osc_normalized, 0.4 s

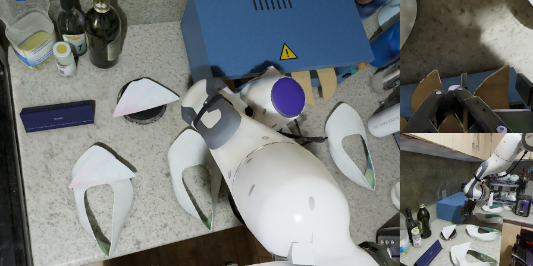R 622 -83 88, 29 1 -96, 3 100 2, 62. Camera 301 203 953, 27 -23 -94, -6 -97 22

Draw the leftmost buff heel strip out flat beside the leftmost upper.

[-0.002, 0.001, 0.004, -0.007, -0.004, -0.003, 0.50]
